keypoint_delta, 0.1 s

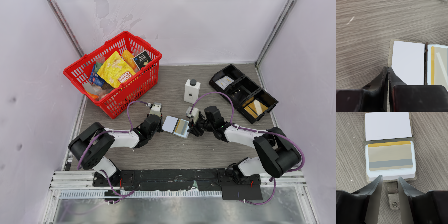R 91 904 422, -73 58 36, 45 1 89, 27. L -67 909 466, 30 51 81, 95 -15 -26, 0. Camera 952, -3 86 50, 100 3 0

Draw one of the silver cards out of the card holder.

R500500500498500496502500504 L499503502502501499502500499
